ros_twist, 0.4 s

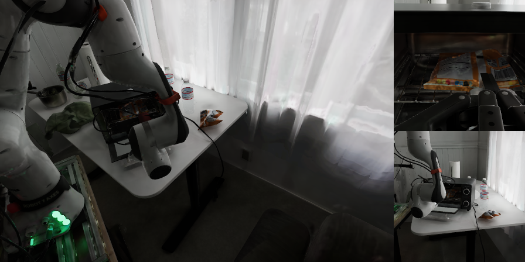R 362 185 146, 18 98 -2, 98 -18 0, 0. Camera 178 -563 647, 41 65 -63, 82 -57 -6

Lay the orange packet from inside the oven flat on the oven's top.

twist: {linear: {x: 0.021, y: 0.119, z: 0.001}, angular: {x: 0.03, y: 0.01, z: 0.01}}
gripper: {position: 0.000}
